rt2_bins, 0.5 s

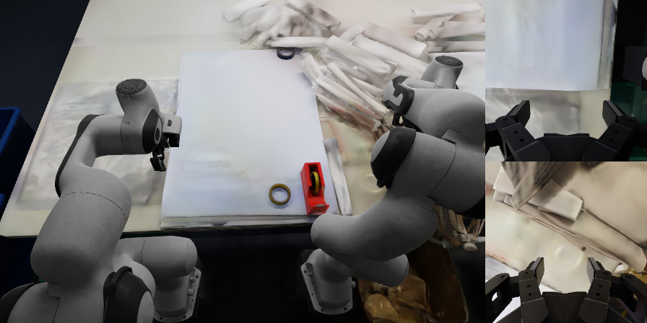R 413 -598 243, -11 -9 -99, -84 -53 14, 52. L 334 278 301, 0 2 -100, -100 2 0, 85. Camera -148 31 1096, 49 -2 -87, -5 -100 -1

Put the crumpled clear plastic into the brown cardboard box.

0 172 96 146 115 112 167 98 128 128 128 128 128 128 0
